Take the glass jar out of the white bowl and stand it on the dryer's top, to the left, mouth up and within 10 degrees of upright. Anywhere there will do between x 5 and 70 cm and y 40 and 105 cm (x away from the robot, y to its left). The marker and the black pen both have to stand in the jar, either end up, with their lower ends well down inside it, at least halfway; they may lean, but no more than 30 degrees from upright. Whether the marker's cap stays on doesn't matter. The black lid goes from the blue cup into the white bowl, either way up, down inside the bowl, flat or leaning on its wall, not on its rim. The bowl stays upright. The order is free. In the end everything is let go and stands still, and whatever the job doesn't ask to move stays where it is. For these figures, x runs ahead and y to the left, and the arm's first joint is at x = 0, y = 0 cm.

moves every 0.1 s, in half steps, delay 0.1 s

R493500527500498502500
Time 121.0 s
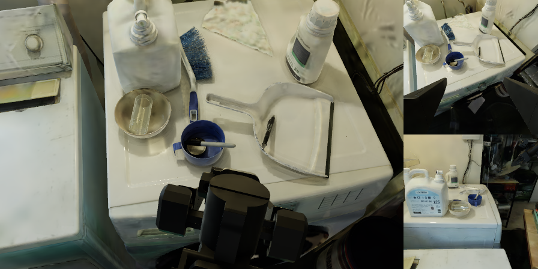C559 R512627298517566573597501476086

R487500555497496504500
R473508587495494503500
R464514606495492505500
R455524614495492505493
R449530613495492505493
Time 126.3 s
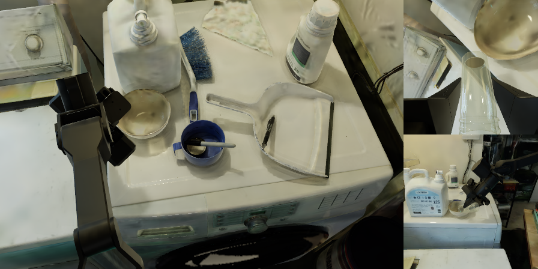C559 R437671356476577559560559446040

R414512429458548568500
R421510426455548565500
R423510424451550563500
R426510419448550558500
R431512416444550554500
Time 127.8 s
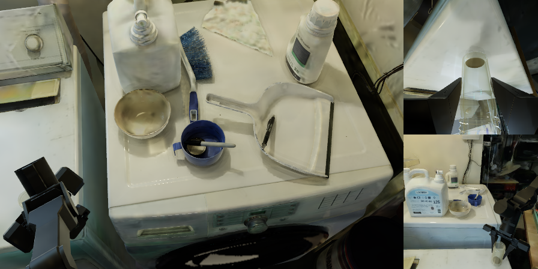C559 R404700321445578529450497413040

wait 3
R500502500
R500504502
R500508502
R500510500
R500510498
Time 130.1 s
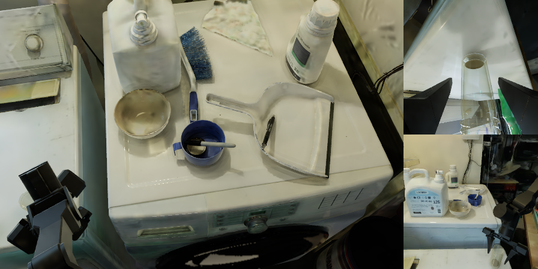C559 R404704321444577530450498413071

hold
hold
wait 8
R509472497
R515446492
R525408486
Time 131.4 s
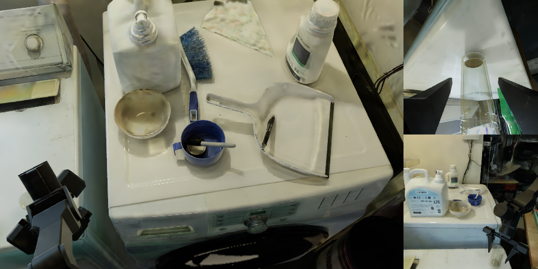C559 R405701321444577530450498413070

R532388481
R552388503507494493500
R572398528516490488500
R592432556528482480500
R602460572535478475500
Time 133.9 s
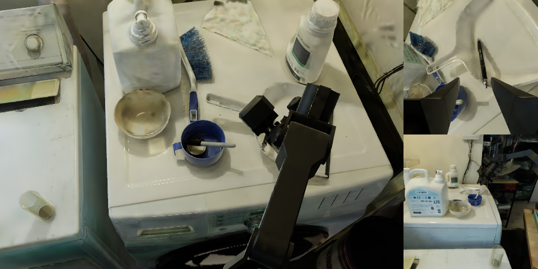C559 R537671350489580559570549447047

R517514505
R504504503
hold
hold
hold
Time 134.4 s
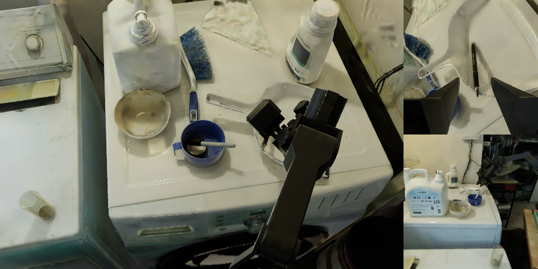C559 R540674351489580559570549448047

hold
R500512512501498496489
R498524524502496490489
R497532530502496488487
R497532530502496490500
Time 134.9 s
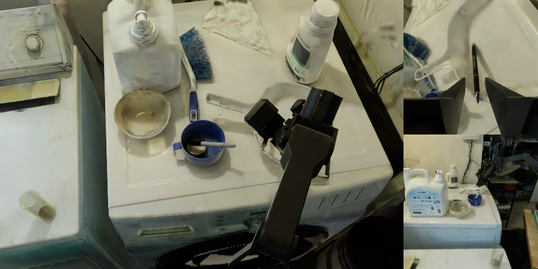C559 R540677354490580559573546449032

R498524524501498494492
R499520516501498496500
R500518514
R500516514
R500516512
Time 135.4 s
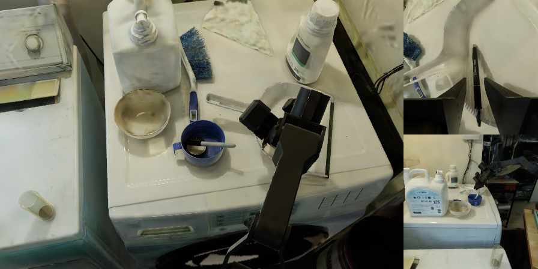C559 R539683358492580560576543451027

R500516512
R501510506500500498479
R502504502500500498479
R500500500500500500492
hold
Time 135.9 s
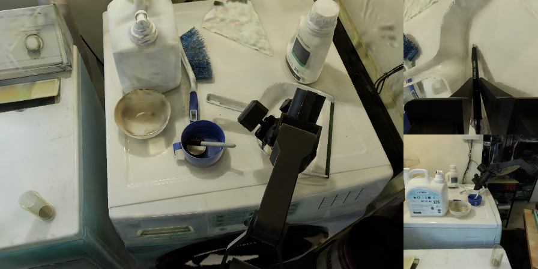C559 R539686360493580560576543452008

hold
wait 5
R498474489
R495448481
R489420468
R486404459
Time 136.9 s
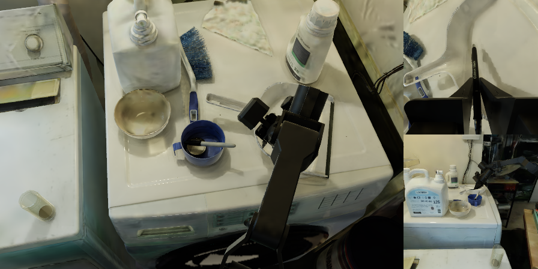C559 R538682359493580559576543451008

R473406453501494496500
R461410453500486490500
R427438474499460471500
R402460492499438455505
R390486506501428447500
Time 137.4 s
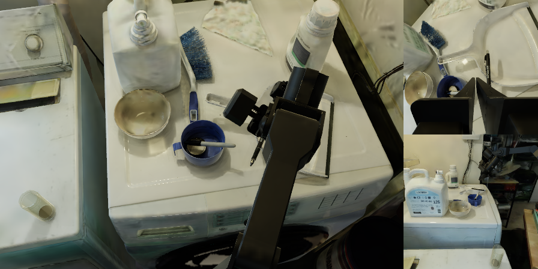C559 R527659350492581559589533467002

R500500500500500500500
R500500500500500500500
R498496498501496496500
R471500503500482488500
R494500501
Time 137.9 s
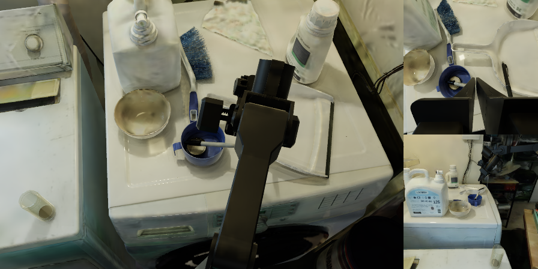C559 R518657350491582557597519488002

R508500499
hold
hold
hold
hold
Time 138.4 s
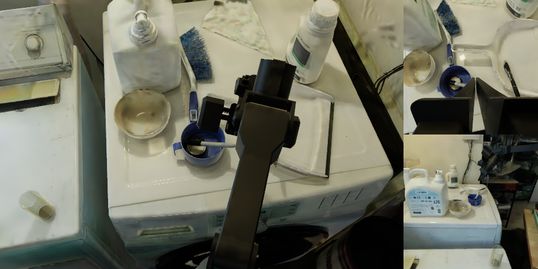C559 R519657350491582557597520486002

hold
hold
hold
hold
hold
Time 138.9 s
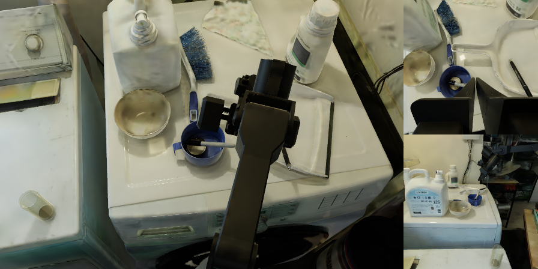C559 R519657350491582557597520486002

hold
hold
hold
hold
hold
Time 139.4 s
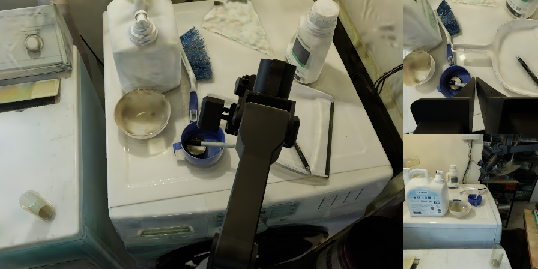C559 R519657350491582557597520486002

hold
hold
hold
hold
hold
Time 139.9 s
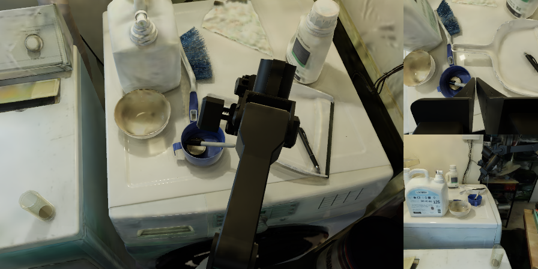C559 R519657350491582557597520487002

hold
hold
R523508498501496496507
R547520496500492490507
R581532489499486484513
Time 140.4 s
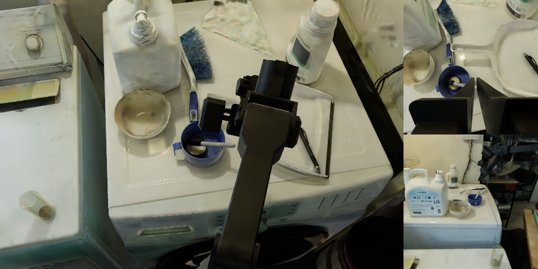C559 R520658350491581557597519488003

R598538486499480480508
R609542478500476478515
R614544472500478476509
R610542470502478476516
R607542467502478478508
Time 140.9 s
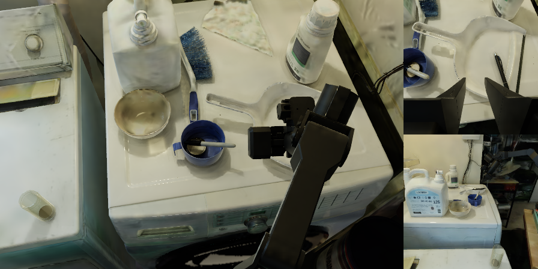C559 R544667345495583556600504505028

R589536466499480482512
R574530468499484484505
R550520478500488488507
R537516482501492492500
R518508491
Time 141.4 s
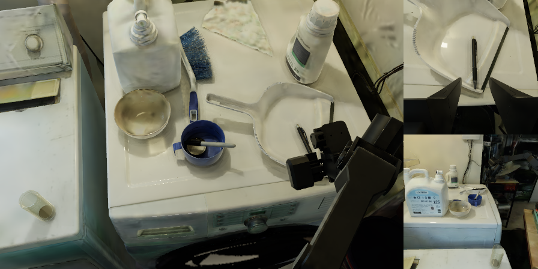C559 R566676337497583556597489521042

R505502497
hold
hold
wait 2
R496514522504500501491
R491530541508500501491
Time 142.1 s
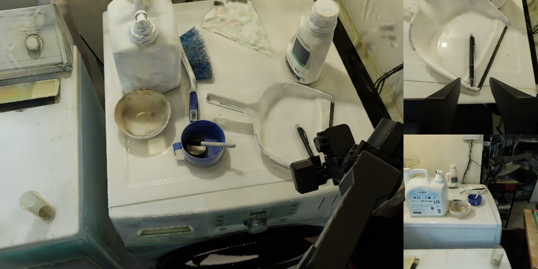C559 R568677336497582557597488522043

R487538553510500502486
R489538553512502502500
R493530543510500502488
R495526532506500501500
R496520522504500501495
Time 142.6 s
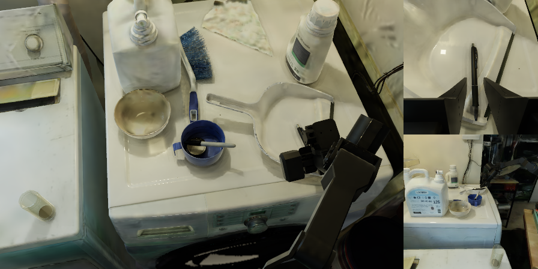C559 R565686347497578563597487520025

R499518516
R499516516
R500516514
R499510508500500500487
R500506502500500502487
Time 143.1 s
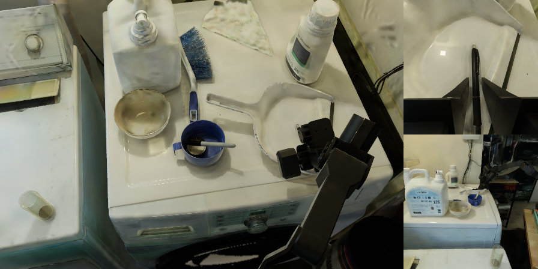C559 R564691351496577564597487521019

hold
hold
hold
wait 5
R495474491
R491446480
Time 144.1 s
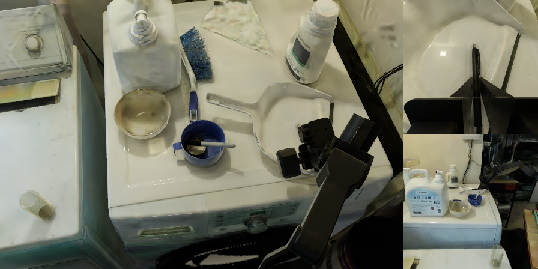C559 R565691352496576564597488521008

R483414469
R478398460
R460400461499494494500
R447404465500488488500
R412434491498470475500
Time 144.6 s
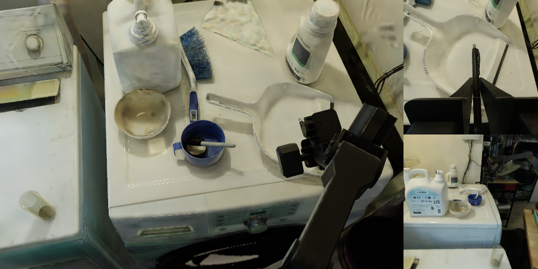C559 R559670343496577564596486523008

R388458516498454463500
R369484533497444457500
R368496537499440455500
R369500533502440454500
R368498529502440454500
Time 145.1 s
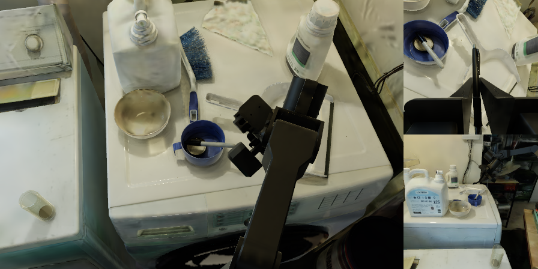C559 R530663349493580560569460560008

R367498520504440454500
R364498516506438454500
R363498508506438454500
R364498502506440454500
R363496493508438455500
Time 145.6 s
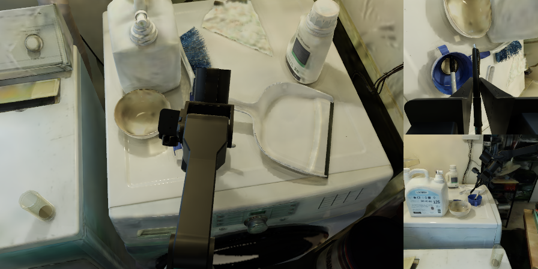C559 R497664353491581558509442581008

R364496488508438455500
R367496480510438455500
R365494473511438455500
R368494466513438456500
R371492460513438456500
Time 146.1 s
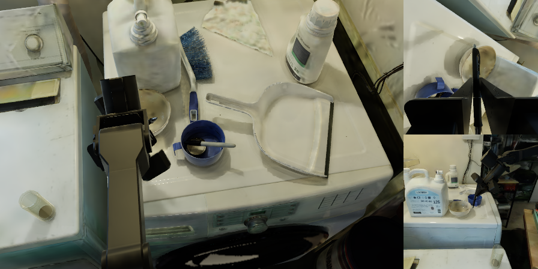C559 R464663349489580559445446563008

R372494452515440456500
R375494447515440456500
R378494439517438456500
R381492434517438456500
R387494426519440457500
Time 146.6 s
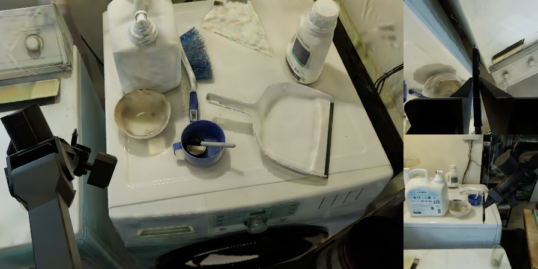C559 R432662337485578561406470515008

R391492423519442457500
R405502440518454466500
R416510458514466476500
R440518482508484489500
R458520497503494496500
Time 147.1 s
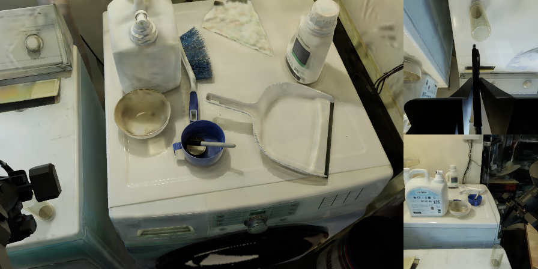C559 R408662323480574564404497474008

R481508505
R493498503
R498494502
R498494502
R500496500
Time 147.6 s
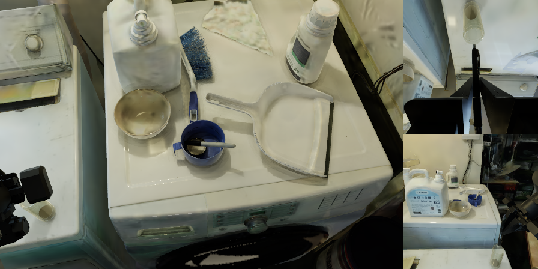C559 R403665322480574564404499471008

hold
R500496500
hold
hold
hold
